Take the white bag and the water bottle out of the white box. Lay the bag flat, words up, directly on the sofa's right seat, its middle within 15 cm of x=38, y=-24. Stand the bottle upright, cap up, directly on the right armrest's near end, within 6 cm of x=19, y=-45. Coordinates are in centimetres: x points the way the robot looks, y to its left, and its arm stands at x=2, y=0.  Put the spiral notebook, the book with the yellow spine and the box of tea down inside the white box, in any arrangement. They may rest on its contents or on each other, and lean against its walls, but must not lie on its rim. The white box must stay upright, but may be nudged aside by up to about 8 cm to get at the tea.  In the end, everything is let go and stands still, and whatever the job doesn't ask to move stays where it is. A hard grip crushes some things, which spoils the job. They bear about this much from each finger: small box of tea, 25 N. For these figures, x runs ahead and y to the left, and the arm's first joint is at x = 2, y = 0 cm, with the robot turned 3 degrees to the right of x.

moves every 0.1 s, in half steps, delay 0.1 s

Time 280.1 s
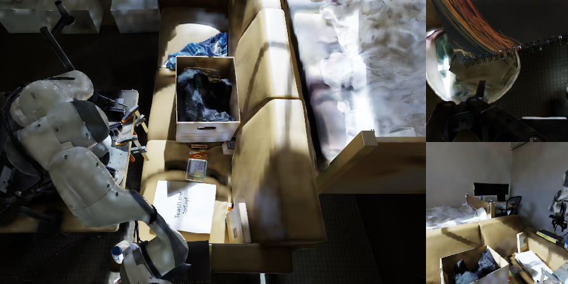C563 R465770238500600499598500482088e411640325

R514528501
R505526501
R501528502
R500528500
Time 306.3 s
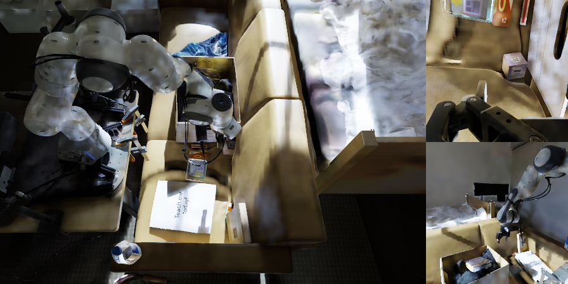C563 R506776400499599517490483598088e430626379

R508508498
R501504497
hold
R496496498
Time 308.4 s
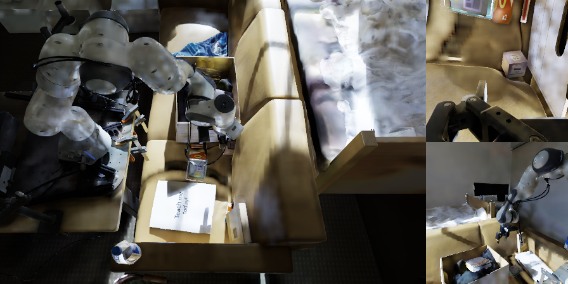C563 R507778400498599517488483598088e431628379

R502578499495496508500e547562465
R508600502498498508500e557584452
R514614508500498507500e563604439
R519624512501498506500e565618429
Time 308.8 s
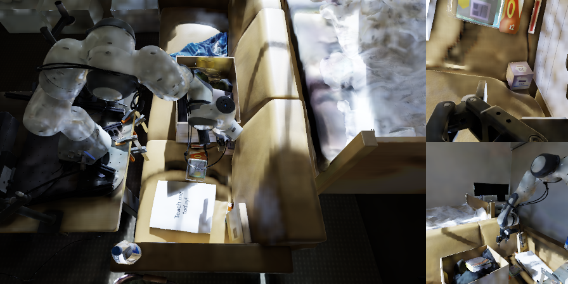C563 R504788399492599512484487598088e436635375

R524628516e560630422
R526628520e553638417
R529624522506506499500e542642414
R533618524509508495500e531644416
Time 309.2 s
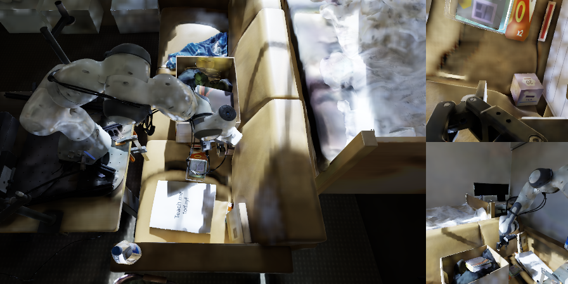C563 R503804399489599510481488597088e442650366

R536610525510510494500e521644418
R540600525511514491500e512640423
R542588524510516489500e503632431
R541576522510516489500e496620439
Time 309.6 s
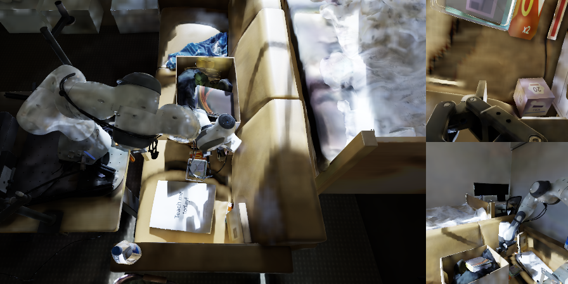C563 R505818400492599512482487597088e445666356

R540562520510516489500e492606449
R536548518510516489500e491588458
R534534517509514492500e492568472
R526520517506512494500e494548483
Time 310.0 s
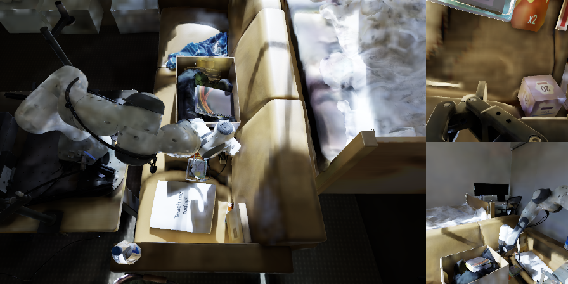C563 R507826401496599514485485598088e444676350

R524510516507510496500
R520506518505508497500
R518504515505508497500
R515504514505506497500
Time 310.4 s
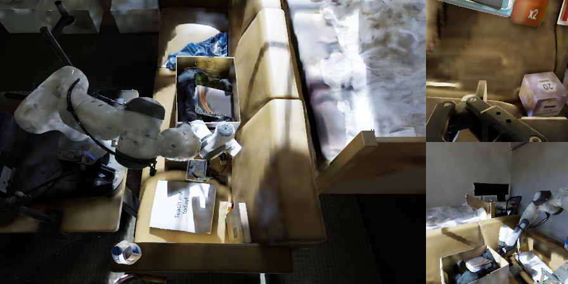C563 R509827401497599515487485598088e444679349

R511504510503506498500
R506504506
R502504503
hold
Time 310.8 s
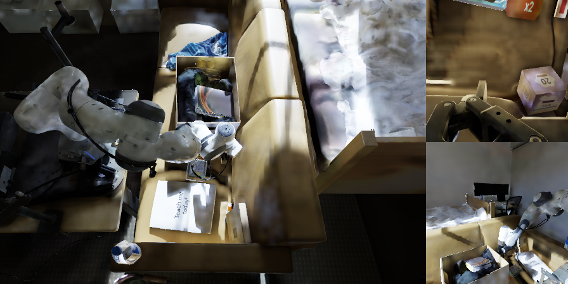C563 R510827402498599517489483598088e444681348

hold
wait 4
R499498514
R497498530
R497498549
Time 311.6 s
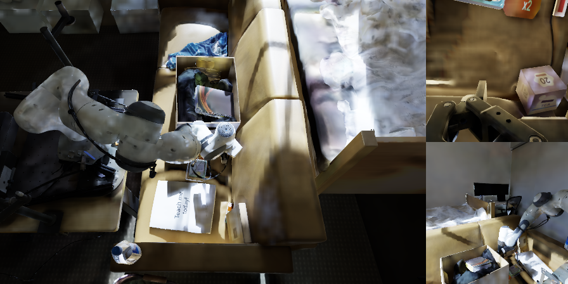C563 R511827404498598517489483598088e444682349

R494500560
R494500564
R495502561
R493502562
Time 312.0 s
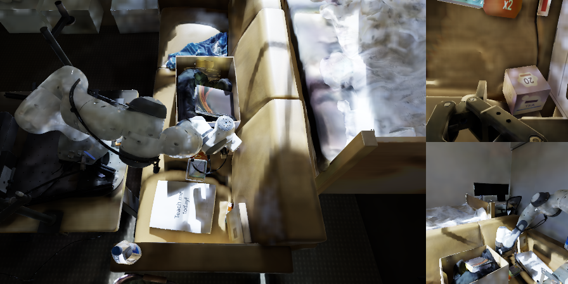C563 R511827410498599516490484598088e445682352

R489502574
R486502585
R483504596
R479504601
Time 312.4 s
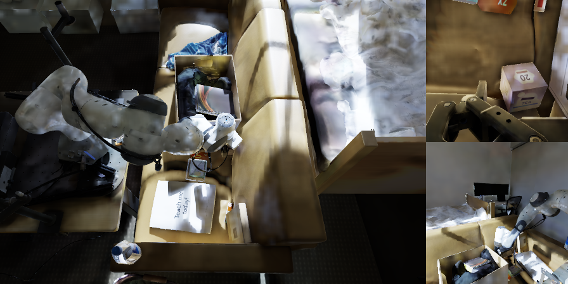C563 R511827413499599515490485598088e446682355

R478504604
R479504601
R480504598507498500500
R480504591507498500500
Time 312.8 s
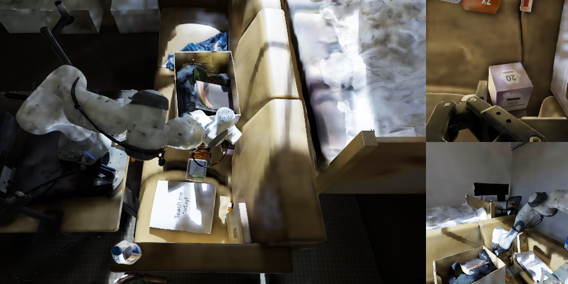C563 R511827418499599514489486598088e447682358

R480506584507500500500
R481506577507500500500
R481506574507500500500
R482506567507498500500
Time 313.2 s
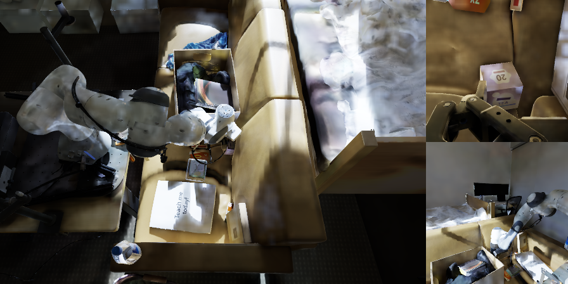C563 R511827422499599514489486598088e448682360

R481506562507498500500
R484506535507498500500
R486506511507498500500
R490508483503498498500
R497510455500498496500
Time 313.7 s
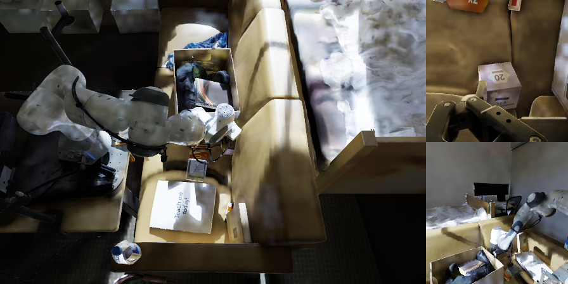C563 R511827422499599514489486598088e448682361

R514512450485496483491
R529514455470494474491
R530508473466494471489e519462605
R535500493466492474500e520462619
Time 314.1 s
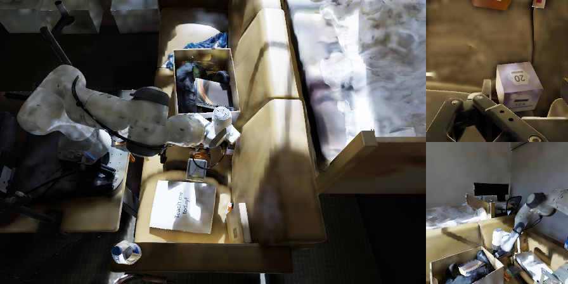C563 R512831414507600504487497599078e449681364

R530488503477494481500
R524482502487496487500
R516484492496498493500
R509490483
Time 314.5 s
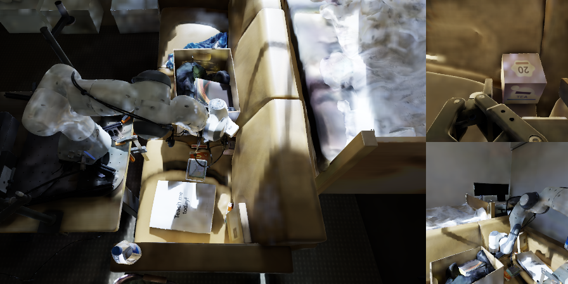C563 R515830417514599494485508599076e451679375

R504494484
R501494490
R500494496
R497494499
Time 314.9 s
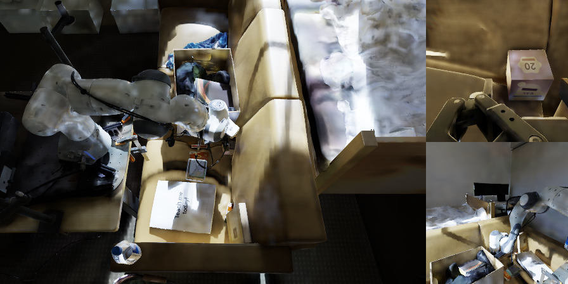C563 R516830415515599494486508599076e451678375

R494494501
R494496501
R494496501
R497498502
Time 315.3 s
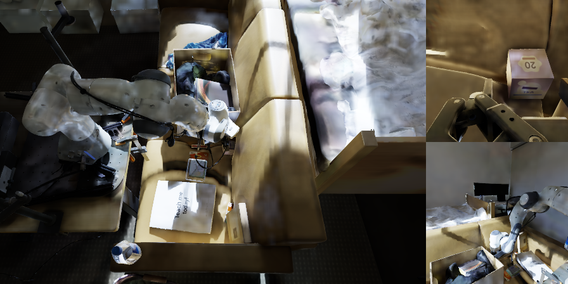C563 R516830415515599495485507599076e451678375

hold
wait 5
R509514507497502499500
R515526514
R523542519
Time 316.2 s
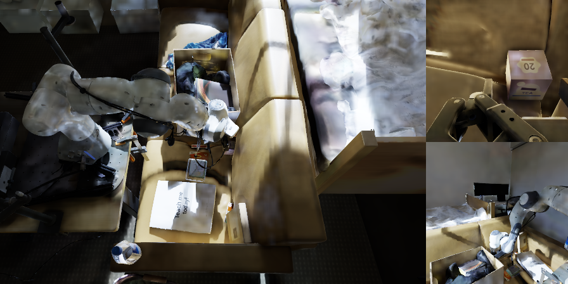C563 R515830415515599494485508599076e451677376

R531556524497504499500
R529564518
R527568510
R524566504
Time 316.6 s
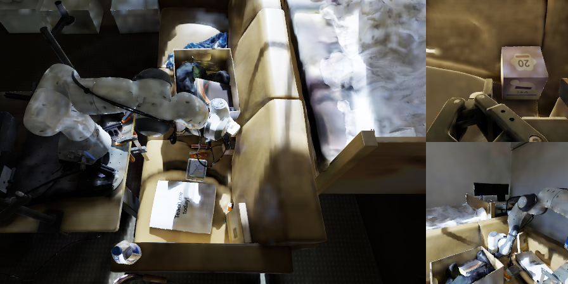C563 R518834418515599493486509599076e451683379

R523564500
R522562498
R522560498
R518548499
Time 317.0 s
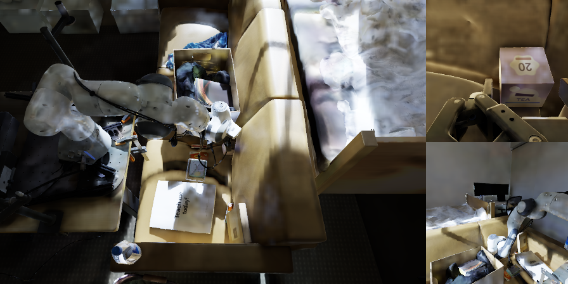C563 R520841418515599493486509599076e451689380

R514536501
R510526501e496532509
R508520502
R507518500
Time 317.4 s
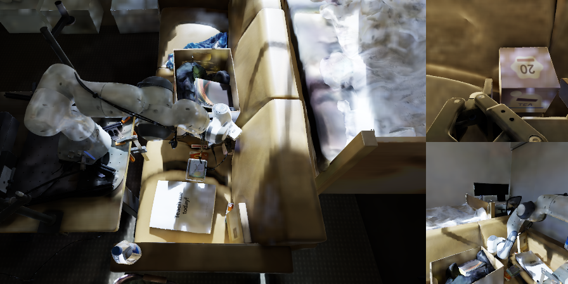C563 R521843418515599493486509599076e450693380

R504516500
R501514497
R501508497
hold
